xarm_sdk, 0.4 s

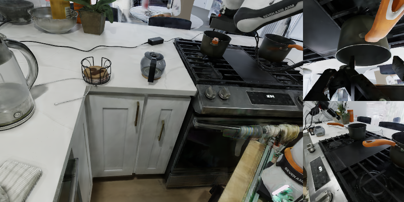R 547 -347 214, 25 -64 -73, 93 38 -1, 59. Camera 209 635 461, 45 -64 -62, -74 -66 14
arm.set_servo_cartesian([546.7, -347.1, 213.7, -179.4, 43.5, 112.6])
arm.set_gripper_position(596)

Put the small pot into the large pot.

arm.set_servo_cartesian([552.7, -351.3, 175.0, -179.7, 43.7, 110.3])
arm.set_gripper_position(591)
